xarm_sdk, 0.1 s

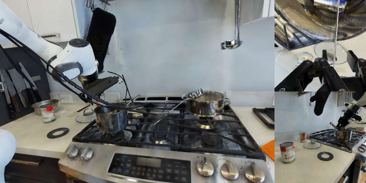R 492 115 182, 40 41 -82, -91 26 -31, 41. Camera -10 -569 426, 76 60 -25, 60 -79 -9
arm.set_servo_cartesian([491.8, 115.2, 182.3, -159.2, 28.7, -95.4])
arm.set_gripper_position(395)

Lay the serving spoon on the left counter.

arm.set_servo_cartesian([500.6, 122.7, 173.9, -159.4, 29.0, -95.1])
arm.set_gripper_position(386)
